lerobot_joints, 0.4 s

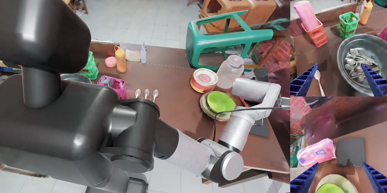R joints -4 -56 -40 -90 -25 83 -16, 297 -742 157, 27 -65 -71, -92 5 -39, 102. L joints 65 49 70 -129 126 52 137, 243 426 259, 77 -29 -57, -36 -93 -2, 103. Camera -139 -260 749, 58 10 -81, 17 -99 0
{"right_j1.pos": -4.1, "right_j2.pos": -55.6, "right_j3.pos": -39.5, "right_j4.pos": -90.5, "right_j5.pos": -24.6, "right_j6.pos": 82.7, "right_j7.pos": -16.2, "right_grip.pos": 99, "left_j1.pos": 65.4, "left_j2.pos": 49.3, "left_j3.pos": 70.2, "left_j4.pos": -129.0, "left_j5.pos": 125.7, "left_j6.pos": 52.5, "left_j7.pos": 137.1, "left_grip.pos": 100}

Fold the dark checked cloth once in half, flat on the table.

{"done": true}
